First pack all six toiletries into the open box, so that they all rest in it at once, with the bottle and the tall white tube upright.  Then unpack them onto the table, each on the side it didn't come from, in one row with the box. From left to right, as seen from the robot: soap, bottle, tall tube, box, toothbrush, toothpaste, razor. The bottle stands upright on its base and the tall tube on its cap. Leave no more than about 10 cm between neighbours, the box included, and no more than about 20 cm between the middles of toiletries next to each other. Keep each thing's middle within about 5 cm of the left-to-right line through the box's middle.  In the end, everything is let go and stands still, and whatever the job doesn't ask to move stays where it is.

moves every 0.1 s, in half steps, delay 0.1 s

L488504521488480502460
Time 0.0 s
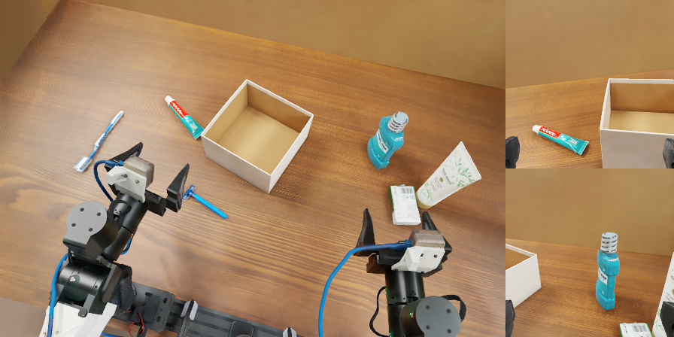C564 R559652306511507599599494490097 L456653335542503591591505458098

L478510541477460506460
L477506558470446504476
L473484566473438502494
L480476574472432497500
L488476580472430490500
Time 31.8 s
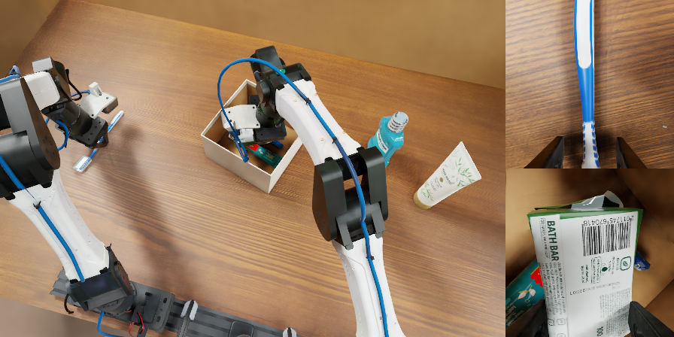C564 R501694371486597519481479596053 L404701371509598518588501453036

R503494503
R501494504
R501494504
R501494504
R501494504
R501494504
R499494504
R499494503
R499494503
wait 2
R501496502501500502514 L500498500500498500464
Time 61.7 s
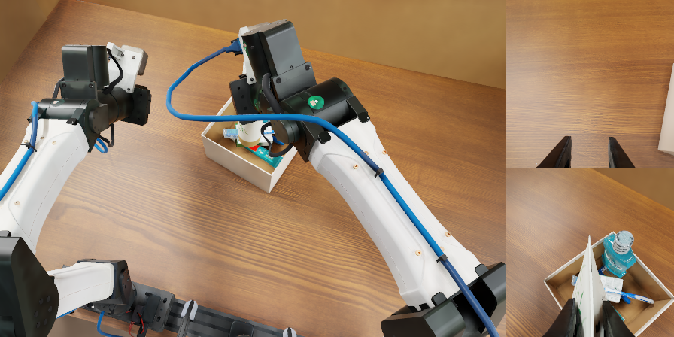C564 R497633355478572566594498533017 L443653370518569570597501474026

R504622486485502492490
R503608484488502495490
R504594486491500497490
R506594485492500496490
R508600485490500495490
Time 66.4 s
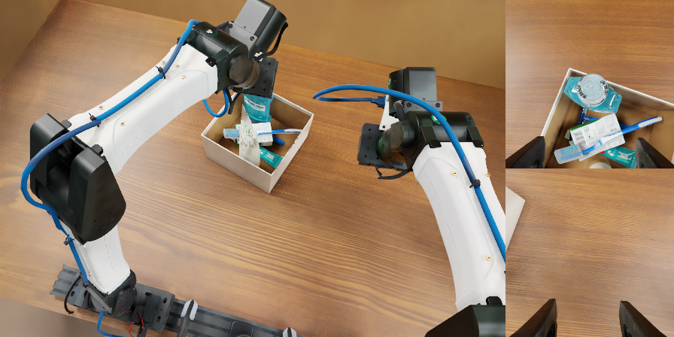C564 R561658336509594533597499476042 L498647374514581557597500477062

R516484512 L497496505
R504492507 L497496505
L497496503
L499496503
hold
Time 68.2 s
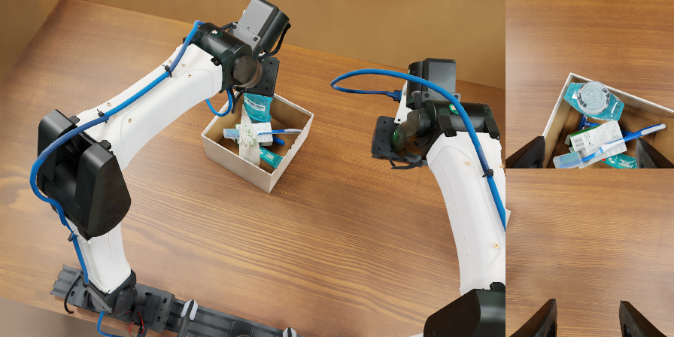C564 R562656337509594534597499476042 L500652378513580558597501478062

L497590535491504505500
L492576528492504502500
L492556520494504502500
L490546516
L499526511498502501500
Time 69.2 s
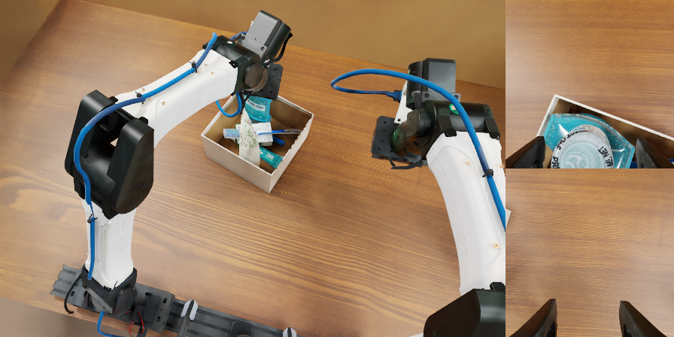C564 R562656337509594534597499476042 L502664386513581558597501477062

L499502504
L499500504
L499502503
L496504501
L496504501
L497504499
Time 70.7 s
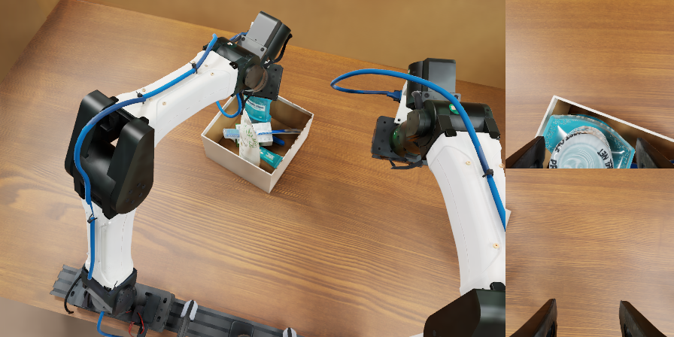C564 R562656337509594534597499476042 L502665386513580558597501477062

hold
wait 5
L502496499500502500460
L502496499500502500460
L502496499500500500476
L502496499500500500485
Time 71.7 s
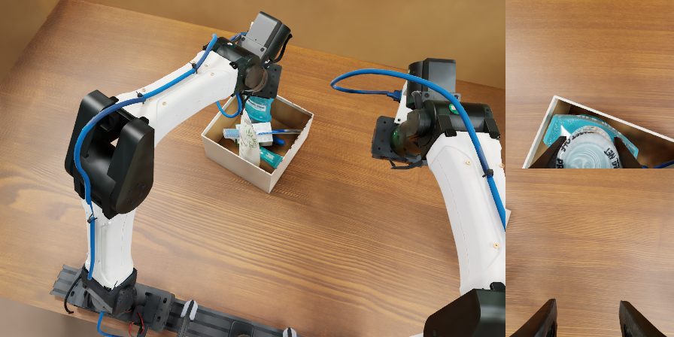C564 R562656337509594534597499476042 L502665386513580558597501477032

L503496501500500500485
L501496502500500500485
L506456511507502496490
L512418519513502489490
L514408518515502489490
L514402523517500488490
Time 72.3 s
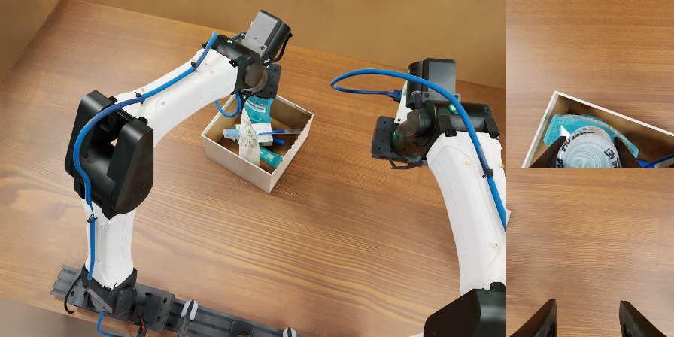C564 R562656337509594534597499476042 L503662385514581557597500476032

L509404520516500491490
L506406519517500493490
L508406518518500492490
L508406518518500492490
L506404517517500493490
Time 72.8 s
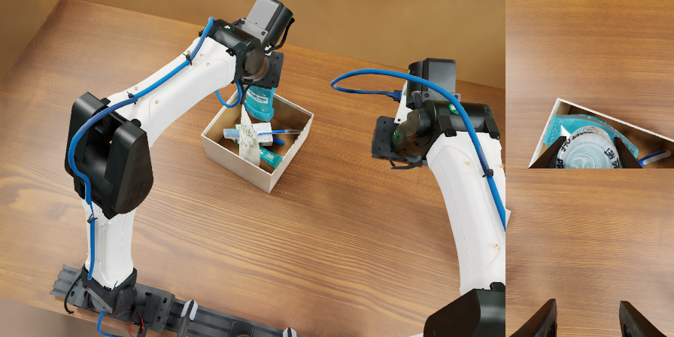C564 R562656337509594534597499476042 L503655385514581557597500476032

L504398518517500493490
L506396517517500493490
L506402517517500493490
L505410515515500493490
L505418515513500496490
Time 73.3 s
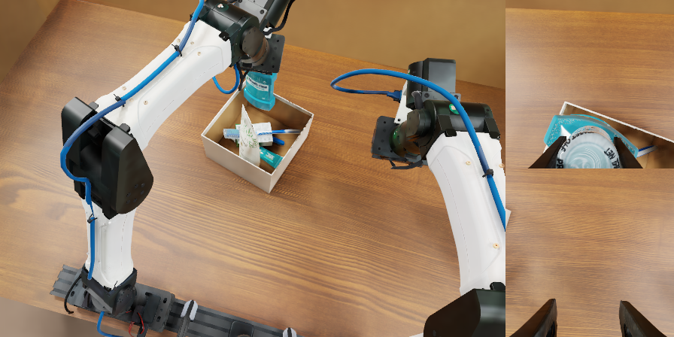C564 R562656337509594534597499476042 L503643385515580559597499476032

L495402510517500494490
L484382509520500491490
L459394505518502496490
L438410503513502502490
L396416504514502504490
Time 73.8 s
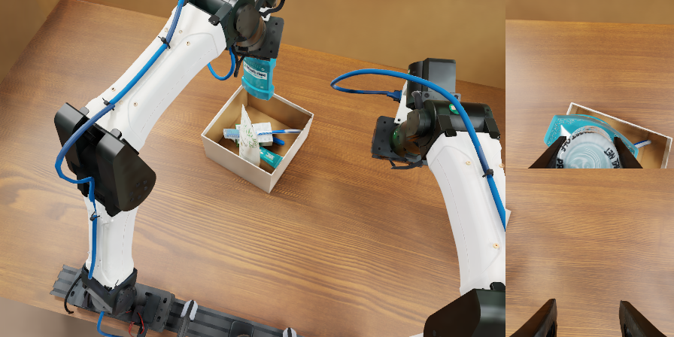C564 R562656337509594534597499476042 L499635384514581557597501475032

L368400507520502502490
L346406504524502496490
L336434499523504499490
L344486494515504499490
L357526494511506501490
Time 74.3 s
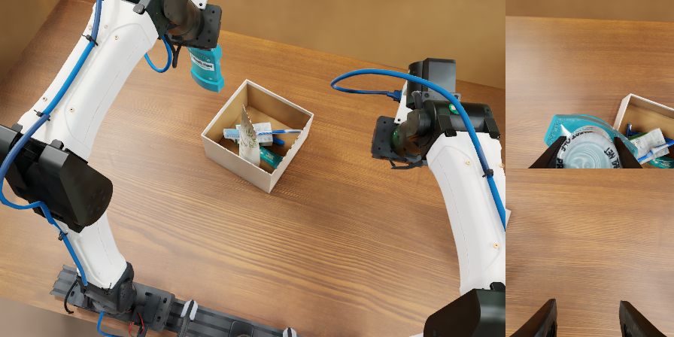C564 R562656337509594534597499476042 L467629386511578561598503480032

L370548496508508498490
L378550493508510498490
L383540496511508496490
L391530500515506495490
L416534502508502498490
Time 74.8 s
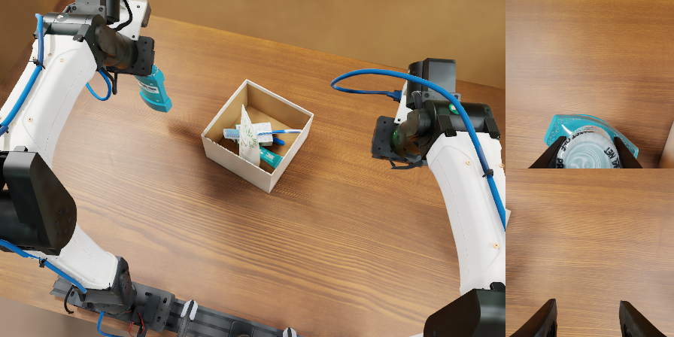C564 R562656337509594534597499476042 L438649386509580559599501484032

L437544501498498501490
L474520504
L491504511
L499492511508504498490
L500484513510504499490
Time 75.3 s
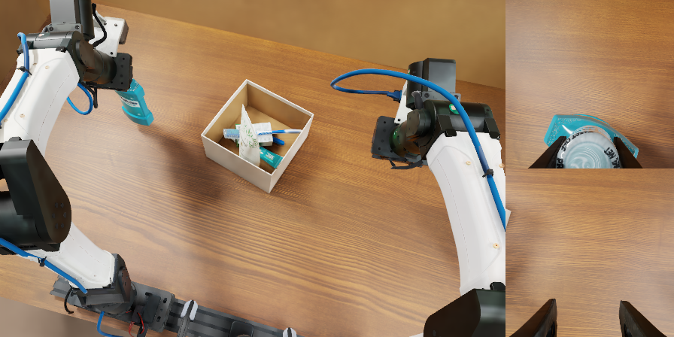C564 R562656337509594534597499476042 L431656385507582556599501486032

L499486511508504499490
L497484509508504499490
L496486508506502500490
L497488505
L501490504
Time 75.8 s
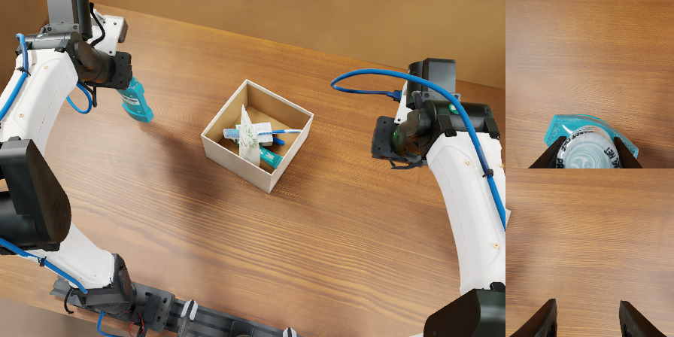C564 R562656337509594534597499476042 L430655386508581557599501485032

L501490504
L501490502
L501490502
L501492502
L501492502
L501492502
L501492502
L501492502
L501492502
L501492502
L501492502
L501492502
L501492502
L501492502
L501492502
L501494502
L501496502
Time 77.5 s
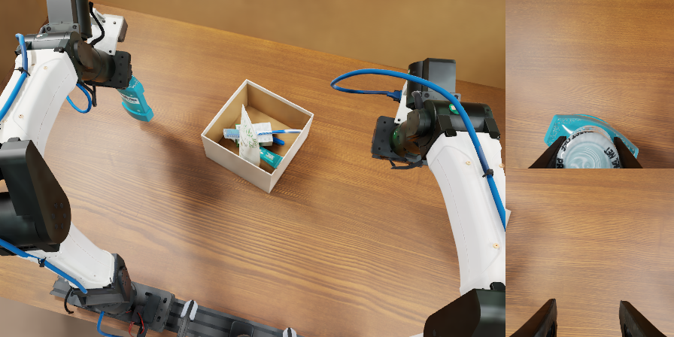C564 R562656337509594534597499476042 L430655386508581558599501484032

hold
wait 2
L497524499497500499490
L499550496494500500490
L500566494491500499490
L500588481485500499490
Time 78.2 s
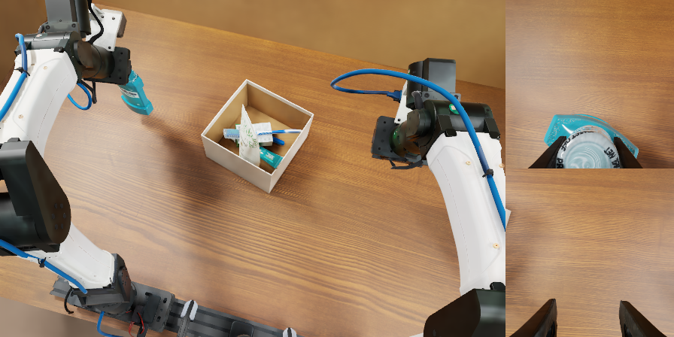C564 R562656337509594534597499476042 L430654389508578562599502485032

L501592479483500499490
L500586481485500499490
L501570483487500498490
L501560483487500498490
L500556481487500498490
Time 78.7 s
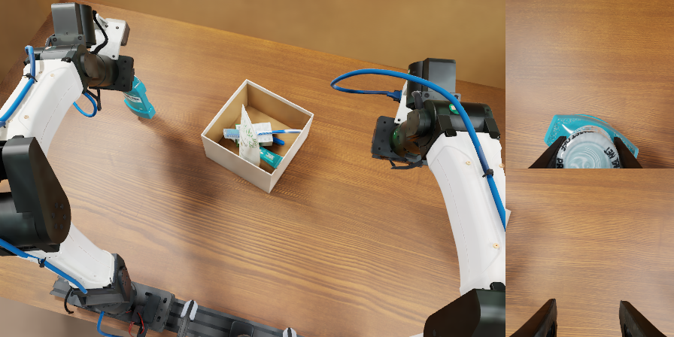C564 R562656337509594534597499476042 L430659388508577563599502485032

L501554483487500498490
L500554481487500498490
L500554481487500498490
L500554481485500499490
L500552481485500499490
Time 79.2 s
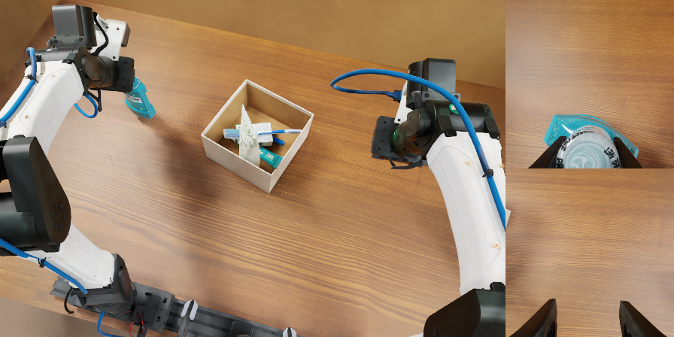C564 R562656337509594534597499476042 L430660388508577563599502485032

L501544483487500498490
L500536487489500499490
L499524492493500498490
L499510496
hold
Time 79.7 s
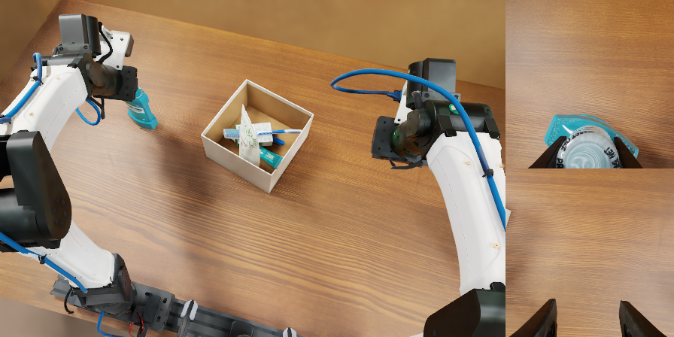C564 R562656337509594534597499476042 L431665386509580559599501484032

hold
hold
hold
L500500500500500500525
L500500500500500500525
L500500500500500500516
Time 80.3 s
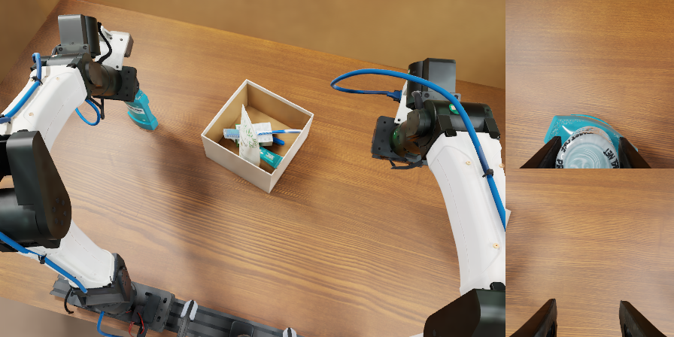C564 R562656337509594534597499476042 L431665386509580559599500484056

hold
L495476491501498502500
L492454482503498503500
L495432470506496504500
L498412469510494505500
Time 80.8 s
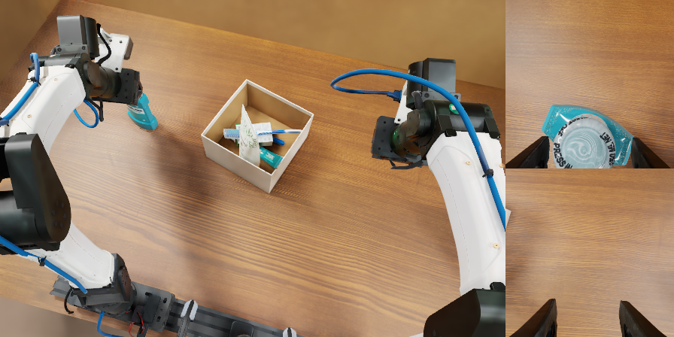C564 R562656337509594534597499476042 L430663382509582557599499484056

L511424450506484504500
L524444431499476503500
L558454420503466501500
L582460415506460500500
L601452421514456498500
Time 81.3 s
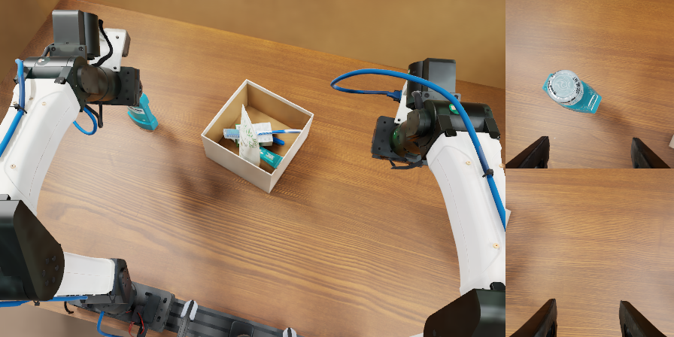C564 R562656337509594534597499476042 L441649369505579561600499493056

L600438434522450497500
L602456439518448498500
L602470446516448499500
L610464452522448495500
L619462451527448493500
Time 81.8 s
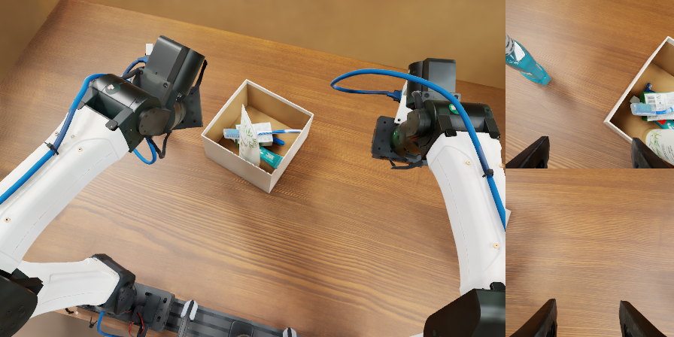C564 R562656337509594534597499476042 L469642353495577564600499509056

L626462447530452490500
L632464447532454490500
L626482447527460493500
L622498448522466495500
L582500467516476499500
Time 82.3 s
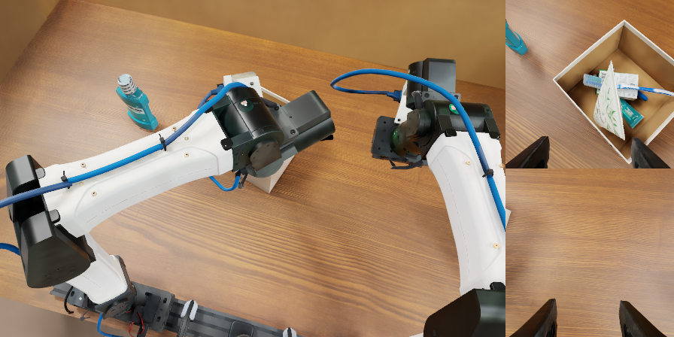C564 R562656337509594534597499476042 L499641337480572566596501527056

L548496485511486501500
L516488499511492501500
L508486504511498501500
L505492503509500503500
L504494501508502506500
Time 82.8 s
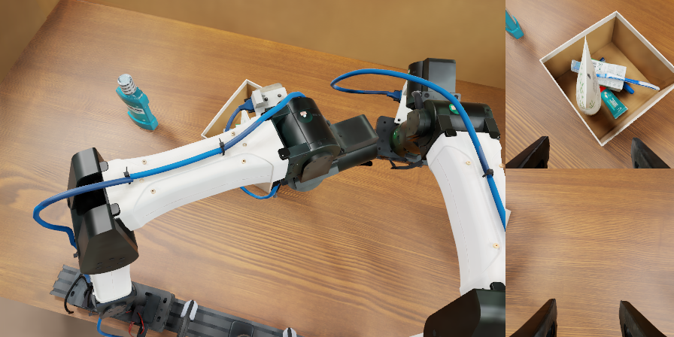C564 R562656337509594534597499476042 L502641336478572566594499533056

L503494501509502508500
L503494501509502508500
L505496503508502506500
L503498503506502504500
hold
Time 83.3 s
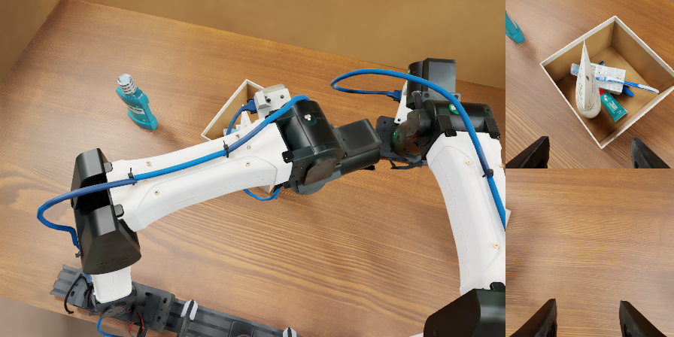C564 R562656337509594534597499476042 L503640336477569569595500532056

hold
hold
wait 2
L474514517497498505500
L449528538496496508500
L438560556492498509500
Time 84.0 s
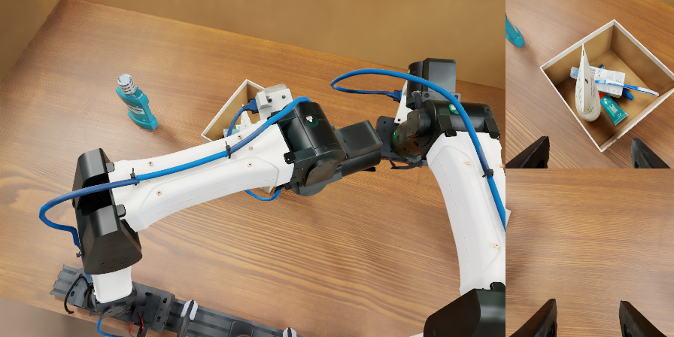C564 R562656337509594534597499476042 L501644339475568569594501533056

L436574569490498508500
L450566558491502505500
L462556544492504502500
L472538530494504500500
L476526523495502497500
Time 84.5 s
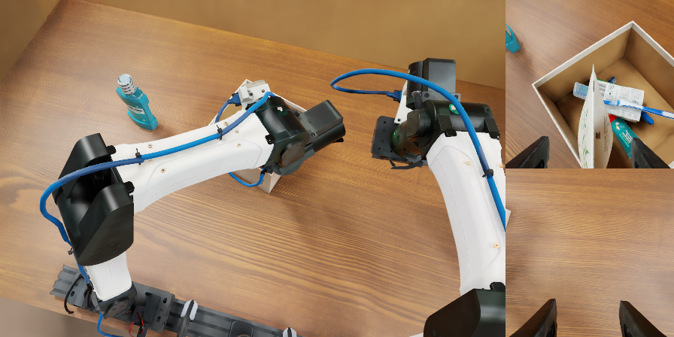C564 R562656337509594534597499476042 L495656351473569568594502535056

L490516516499502496500
L502512512501502497500
L500508506
L495508504
L492510502
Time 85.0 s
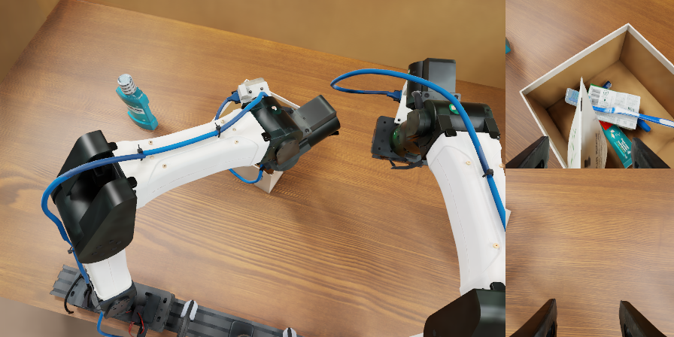C564 R562656337509594534597499476042 L496657353475568569594500534056

L492510502
L492510502
L492510502
L490510501
L490508501
L494504500
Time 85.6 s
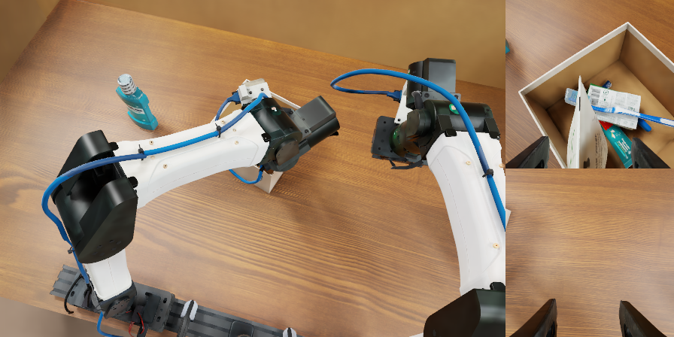C564 R562656337509594534597499476042 L496658353475568569594501534056

hold
hold
hold
L500498500499498498460
L500498500499498498460
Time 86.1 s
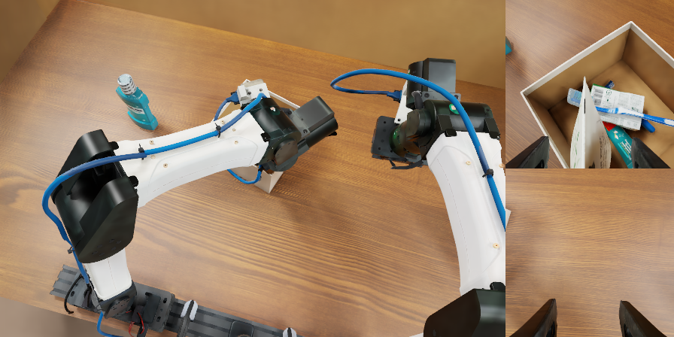C564 R562656337509594534597499476042 L495658353475568569594501534035

L500498500499498498472
L500498500499500498486
L500498500499500498487
L500498500499500498487
L504460507507500496488
